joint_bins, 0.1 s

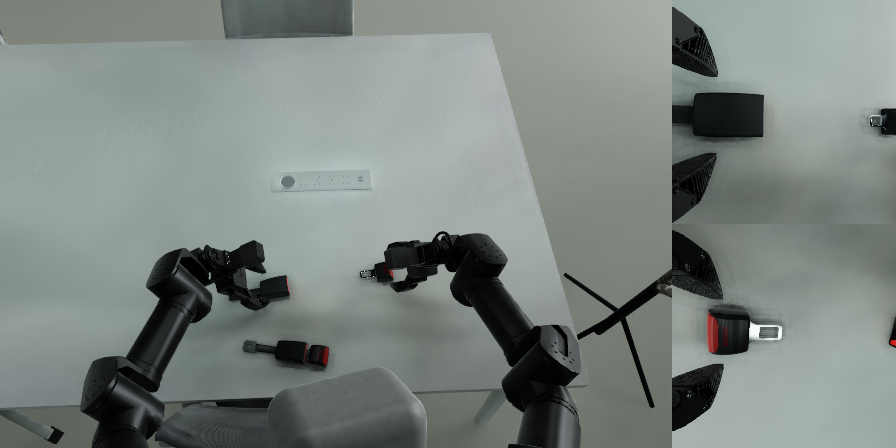R joints -52 -28 58 -51 11 -4 55, 588 -155 33, 23 44 -87, 95 12 30, 66. L joints -45 29 -47 -58 -5 15 -63, 555 162 29, 12 -52 -85, -99 -15 -5, 76. Camera 21 8 1271, 50 -2 -87, -4 -100 0

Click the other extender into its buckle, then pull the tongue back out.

130 117 124 108 125 138 134 197 129 137 131 112 130 136 122 225
